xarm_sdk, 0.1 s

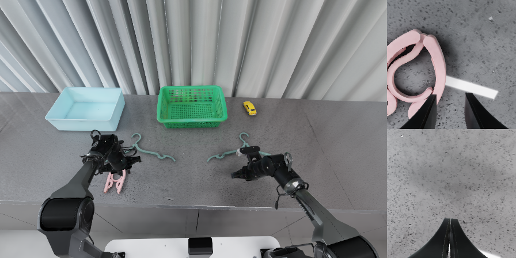R 287 -212 65, 28 15 -95, 21 -97 -10, 0. L 322 288 39, -2 -3 -100, 32 -95 3, 26. Camera -47 16 788, 63 -3 -78, -2 -100 2
right.set_servo_cartesian([286.7, -211.7, 64.6, -174.1, -17.4, 10.2])
right.set_gripper_position(0)
left.set_servo_cartesian([322.3, 288.1, 39.4, 178.4, 1.5, 18.8])
left.set_gripper_position(226)

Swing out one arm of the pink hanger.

right.set_servo_cartesian([286.5, -211.8, 64.4, -174.1, -17.4, 10.2])
left.set_servo_cartesian([328.0, 296.5, 39.4, 180.0, -0.1, 18.8])
left.set_gripper_position(220)
